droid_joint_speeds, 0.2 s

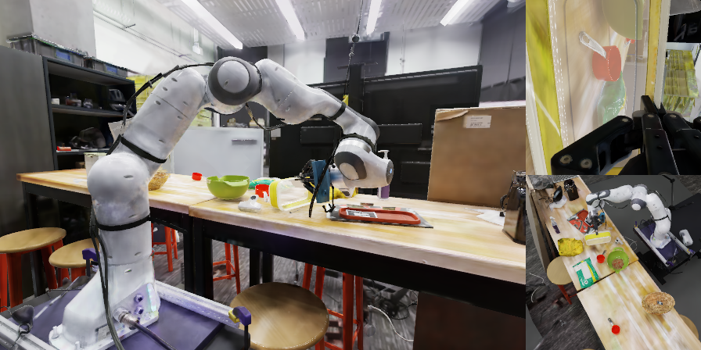R joints -44 34 -7 -92 69 72 -45, 549 -244 101, 36 92 -16, 4 16 99, 3. Camera -387 -553 239, 89 44 -13, 44 -90 1

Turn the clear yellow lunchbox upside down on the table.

[-0.03, -0.02, 0.04, -0.02, -0.01, 0.02, 0.01, 1.00]
